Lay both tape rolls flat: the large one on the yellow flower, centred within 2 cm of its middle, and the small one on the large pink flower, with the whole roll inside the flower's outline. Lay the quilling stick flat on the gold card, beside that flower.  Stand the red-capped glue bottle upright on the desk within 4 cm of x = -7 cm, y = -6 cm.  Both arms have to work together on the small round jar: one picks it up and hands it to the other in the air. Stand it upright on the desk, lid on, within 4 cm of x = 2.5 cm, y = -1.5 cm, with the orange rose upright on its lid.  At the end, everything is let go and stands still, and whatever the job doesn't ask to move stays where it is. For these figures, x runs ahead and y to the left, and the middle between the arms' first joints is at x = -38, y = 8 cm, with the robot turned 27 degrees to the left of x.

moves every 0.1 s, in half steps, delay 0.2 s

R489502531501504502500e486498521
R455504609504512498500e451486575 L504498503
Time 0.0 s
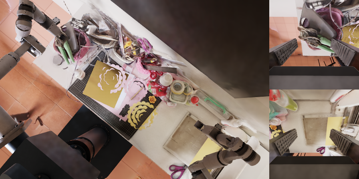C585 R583766223501600500577499436082e565741186 L404765345499600500578500437081e372745335

R412500681503518494500e407470623 L504498503
R379486708504516487500e379452640
R374470686506510481500e380444619
R410470622505502484500e415456574
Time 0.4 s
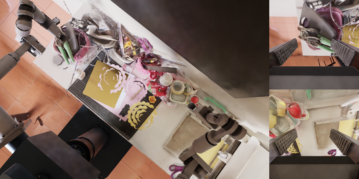C585 R571768249504600500567497426082e554738200 L404765345499600500578500437081e372745335

R460482548503496492500e466480529
R492492511
R502494504
R502494504
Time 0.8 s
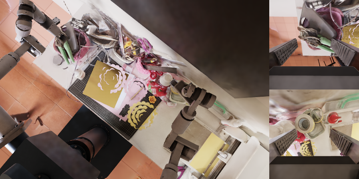C585 R556764270512599502565493424082e538731216 L404765345499600500578500437081e372745335

R502494504
R502494504
R500496504
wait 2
R500502504500506500484
R499506507499510498484
R497508508496512497467
R498510513496514497482
R497510515496516497480
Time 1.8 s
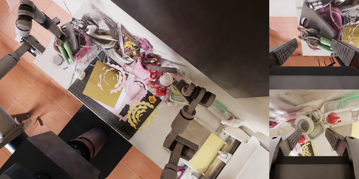C585 R557765271514599501560492421059e537730216 L404765345499600500578500437081e372745335

R496512513496516497493e502484508
R497514511497514499494e508488503
R502514508497510499500
R500518504
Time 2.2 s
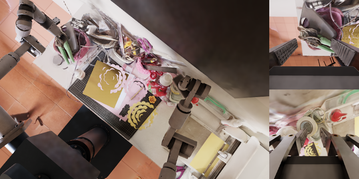C585 R555768274515599496550489414034e535728218 L404765345499600500578500437081e372745335

R501522502499502498500
R503520501
R502520499e515508490
R502516499e518504491
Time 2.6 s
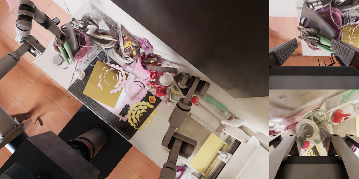C585 R557771275517598495547488412034e535728218 L404765345499600500578500437081e372745335

R505510497
R502504499500500500479
R500502500500500500479
R500500500500500500487
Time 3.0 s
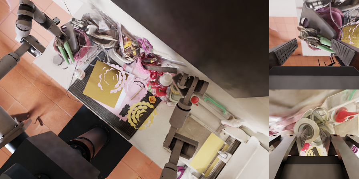C585 R556774275516599495547488413030e537729217 L404765345499600500578500437081e372745335

R500500500500500500492
R501500502500500500492
R500500500500500500492
R498492501
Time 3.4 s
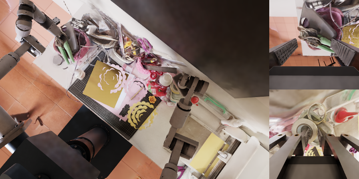C585 R557774275517598495546487412022e537729217 L404765345499600500578500437081e372745335

R499486503
R497484499
R495480498
R492482493e515492499
R490482489e516496496
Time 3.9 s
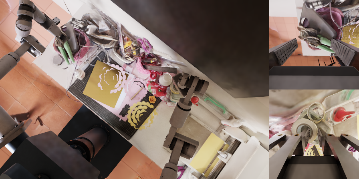C585 R556772274516598494546487412022e537728217 L404765345499600500578500437081e372745335

R494482488
R490484485
R488484486
R488486486
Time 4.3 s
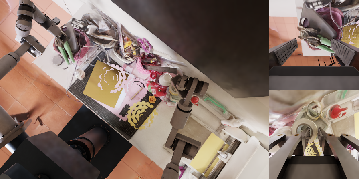C585 R554768272516599494547487413022e539728217 L404765345499600500578500437081e372745335

R488486486
R490484485
R487484484e512498496
R487486484e513498495
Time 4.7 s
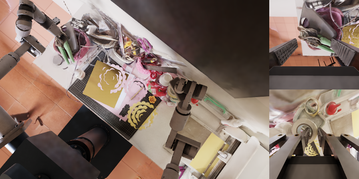C585 R551764269516598494547487413022e539728217 L404765345499600500578500437081e372745335

R492484484
R490484485
R488484486
R488484486
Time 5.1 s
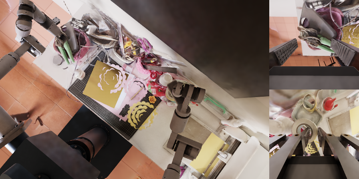C585 R548761265516599494547487413022e540728216 L404765345499600500578500437081e372745335

R488486486
R488486486
R488484486
R488484486
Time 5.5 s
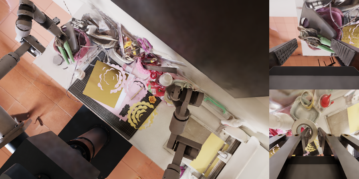C585 R546758261516598494546487412022e541728216 L404765345499600500578500437081e372745335

R492488489e512492498
R493490490e514492497
R497494495
hold
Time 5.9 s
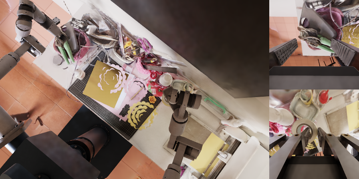C585 R543755259516599494547487413022e541727216 L404765345499600500578500437081e372745335

hold
hold
R503504505504498498490e504502495
R511512517510494493490e519508485
R513524529518488486490e537514472
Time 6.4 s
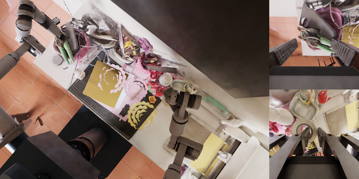C585 R543754259516599495547488413022e543727216 L404765345499600500578500437081e372745335

R504540534523480483490e550518458
R483556524521472489490e562520445
R454574499517468498490e566520436
R428590466510466506490e565518430
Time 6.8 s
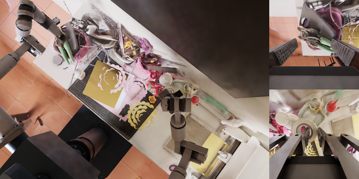C585 R543761266525596513557496418022e551729209 L404765345499600500578500437081e372745335

R408602428501466515490e564512428
R402598395491472521490e557508432
R412584379484480522490e546504442
R430562392485486519490e534500453
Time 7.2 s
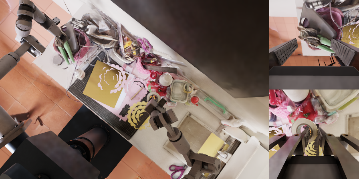C585 R525780257512596524575507434022e564732195 L404765345499600500578500437081e372745335

R460536428489492513490e521500471
R487514471496498505490e508500489
R500502496
hold
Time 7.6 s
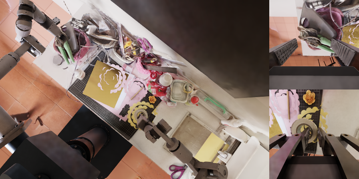C585 R512791238498599515580511441021e570733187 L404765345499600500578500437081e372745335

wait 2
R500506500
R501512502
R503518501
R503522501e509492495
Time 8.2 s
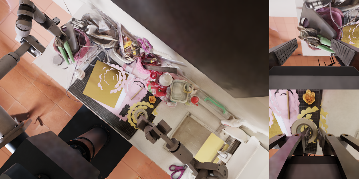C585 R512792238498599516580511440021e571733186 L404765345499600500578500437081e372745335

R503526501e511490494
R506526499
R504524500
R504524500
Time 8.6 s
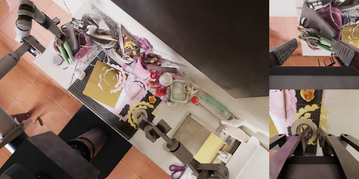C585 R512797238498599516580511441021e572733184 L404765345499600500578500437081e372745335

R503524501
R502524499e506492499
R502522499e509488500
R504518500
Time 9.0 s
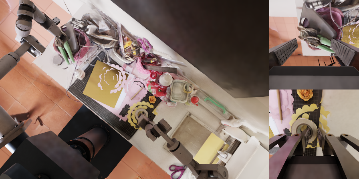C585 R513802239498599516580512441021e572734183 L404765345499600500578500437081e372745335

R502514499
R500510500
R500506500500500500514
R500502500500500500514e505490504
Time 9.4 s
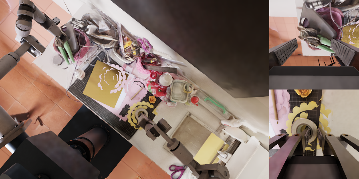C585 R513805239498599516579511440021e573733182 L404765345499600500578500437081e372745335

R500500500498500501512e503490505
R502498499500500500505
hold
hold
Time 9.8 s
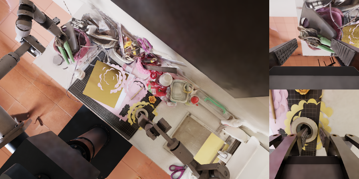C585 R513806239498599515579511440033e573733182 L404765345499600500578500437081e372745335

hold
R500494500
R500488500
R500482500
R500476500e508474516
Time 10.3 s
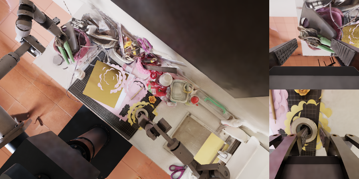C585 R513806238498599515580511440033e573732182 L404765345499600500578500437081e372745335

R500476500e509470518
R501474502
R501474502500500500495
R501476502500500500495
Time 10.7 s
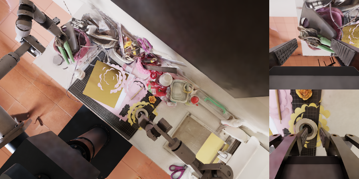C585 R513801238498599515579511440033e575728185 L404765345499600500578500437081e372745335

R501480502
R498484501e507472514
R500492500e507476510
R503496501
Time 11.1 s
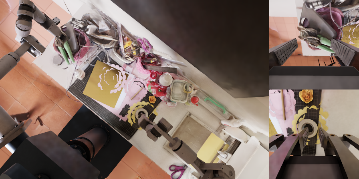C585 R513796239497599515579511440028e575725186 L404765345499600500578500437081e372745335

hold
hold
R512498505498506496500e501490506
R543490518493520490500e502466521
R580472533491536482500e506434537
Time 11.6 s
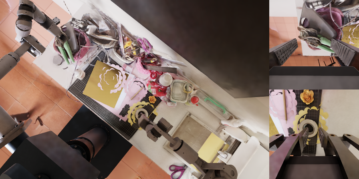C585 R514795239498599515579511440028e576721188 L404765345499600500578500437081e372745335

R612450545492554477500e506406546
R629424552495566473500e503386548
R631402551499570471500e496378545
R621386550504570473500e490378537
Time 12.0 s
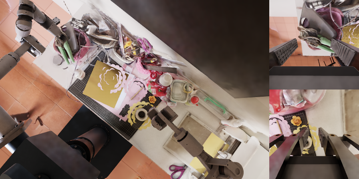C585 R532788246515599506555496416028e577707196 L404765345499600500578500437081e372745335

R597386539509564477500e488390524
R571402528509552482500e488414515
R541438517506530490500e490446507
R514478509503510496500e496480502
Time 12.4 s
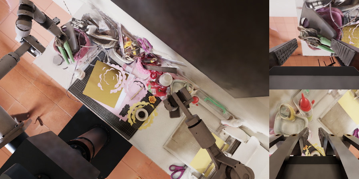C585 R556765254533594495506493400028e576684203 L404765345499600500578500437081e372745335

R504494503
hold
hold
hold
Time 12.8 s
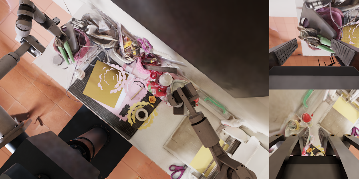C585 R560759256536593494496495400028e575678204 L404765345499600500578500437081e372745335

R503504505500496500500
R503506510500494500500
R506508515497492499494
R507512519496490500494
R508512520497490499500
R508512520497488499500
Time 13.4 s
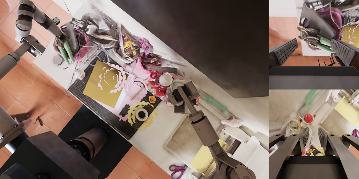C585 R561761258536593494501494400024e574678204 L404765345499600500578500437081e372745335

R507512519496488500500
R508512520497488499500
R508512520497488499500
R507514519496490500500
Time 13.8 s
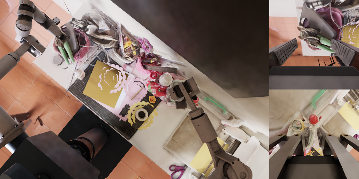C585 R563763263537593496510491401021e572679206 L404765345499600500578500437081e372745335

R508512520497490499500
R508512520497488499500
R508512520496488500500
R508512520497488499500
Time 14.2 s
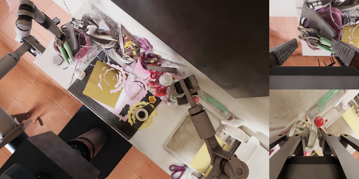C585 R565766267538592497519489403021e570681208 L404765345499600500578500437081e372745335

R508512520497488499500
R507512519496490500500
R508514516497492499500
R509516513497492499500
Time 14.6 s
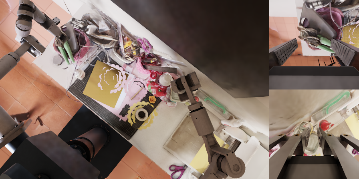C585 R567768272539592498528486405021e569682210 L404765345499600500578500437081e372745335

R508520507
R508522503
R509522500
R508520498
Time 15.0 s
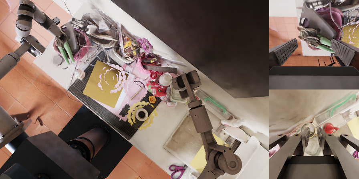C585 R569772274539592498532484407021e567684211 L404765345499600500578500437081e372745335

R506514499
R504510500
R502506499500498500479
R499502498500498500479
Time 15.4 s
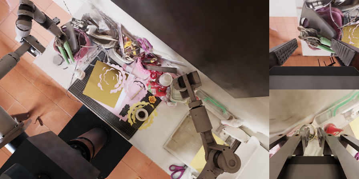C585 R571776274539592498532484407021e567686211 L404765345499600500578500437081e372745335

R500500500500500500489
R500500500500500500492
R500500500500500500492
R500500500500500500492
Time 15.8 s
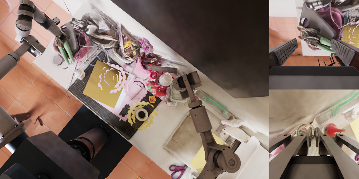C585 R571777274539592498533484407009e568686211 L404765345499600500578500437081e372745335

R498494501
R499486503
R498482501
R496480497
R494480492
R490482489
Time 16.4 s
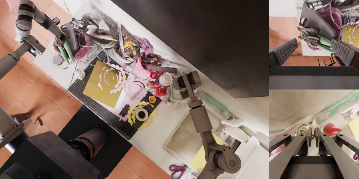C585 R570775274539592498533484407009e568685211 L404765345499600500578500437081e372745335

R489482488
R488482486
R488484486
R488484486
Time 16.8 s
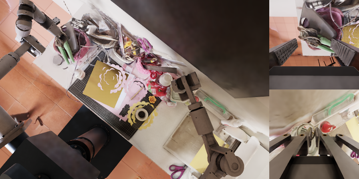C585 R568771271539592498533484407009e569683210 L404765345499600500578500437081e372745335

R490484485
R488484486
R487484484
R487484484
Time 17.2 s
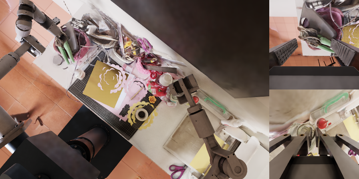C585 R565767268539592498533484407009e570681208 L404765345499600500578500437081e372745335

R490484485
R488484486
R488484486
R488484486
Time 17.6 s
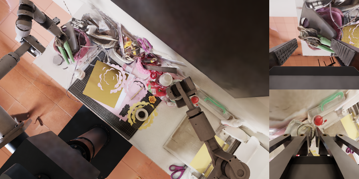C585 R562764264539592498533484407009e571679207 L404765345499600500578500437081e372745335

R488484486
R488484486
R487484484
R490484485
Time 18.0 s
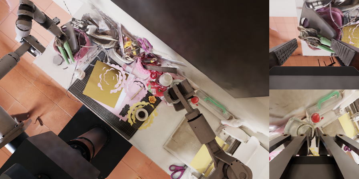C585 R560760261539592498533484407009e572677206 L404765345499600500578500437081e372745335

R492486489
R493488490
R495494496
hold
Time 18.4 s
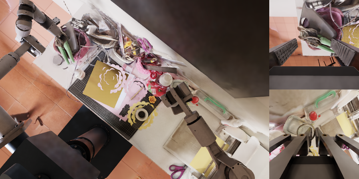C585 R557757258539592498533484407009e572675206 L404765345499600500578500437081e372745335

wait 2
R490504507501498502492e496500505
R462518522500488504492e482500518
R429534542499476507492e464498535
R394548556500468509492e444496548
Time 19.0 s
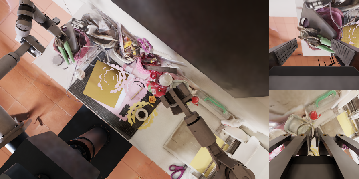C585 R555757259538592499535485408009e571674207 L404765345499600500578500437081e372745335

R368558562501460511492e428492556
R349564565502452512492e413490559
R340564561505450509492e400490559
R337564556505448506492e389490556
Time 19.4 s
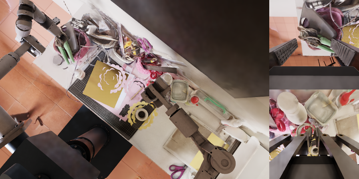C585 R530769272529595509560490420009e558673217 L404765345499600500578500437081e372745335

R341560549507448505492e385488547
R351552544509452504492e384488538
R366544536510456502492e389488529
R385536531511460499492e397492520
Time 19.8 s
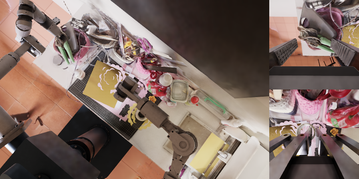C585 R495782284516596523586498449009e536671227 L404765345499600500578500437081e372745335

R404528523508464498492e413494511
R430520516506474499492e436496507
R460510510504486500492e465498502
R486504503e487500500
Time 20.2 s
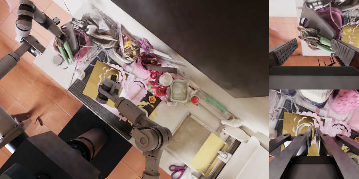C585 R471790290507594533597501475009e516669232 L404765345499600500578500437081e372745335

hold
hold
hold
hold
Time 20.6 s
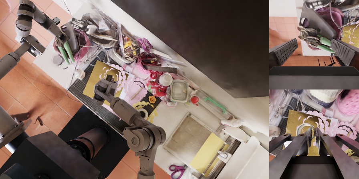C585 R467791291506594535598501479009e512669232 L404765345499600500578500437081e371745335

R501506502 L495500498499508494500
R504512503 L492500497497516490500
R504518503 L486500498497520486500e424494515
R504522503 L482500496496526479500e402492515
R505524504e515536503 L472502499497528481500
R506526503e520540503 L478502498496526479500
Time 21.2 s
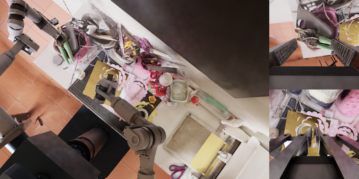C585 R468793292506593535598501479009e512671232 L403765344510600497568491427081e362745336

R500528500 L480500497494526480500
R505526504 L478502496494528480500e434506487
R505524504 L480502497496528479500e435506484
R504524503 L476502497495526482500
